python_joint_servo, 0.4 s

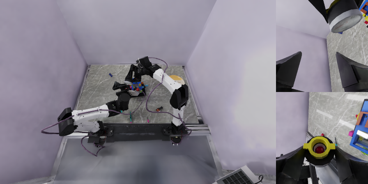R joints 34 112 107 -38 -29 46, 356 66 250, 25 77 -59, 15 -63 -76, 68. L joints -65 66 42 13 -68 57, 264 136 279, 100 5 -7, -5 -40 -92, 86. Camera -196 22 937, 53 -3 -85, -2 -100 2
right.servo_j([0.596, 1.949, 1.869, -0.670, -0.508, 0.800])
right.gripper.move(0.068)
left.servo_j([-1.143, 1.144, 0.730, 0.223, -1.181, 0.987])
left.gripper.move(0.086)

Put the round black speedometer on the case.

right.servo_j([0.511, 1.937, 2.020, -0.883, -0.525, 0.916])
right.gripper.move(0.027)
left.servo_j([-1.207, 1.395, 0.759, 0.705, -1.207, 1.384])
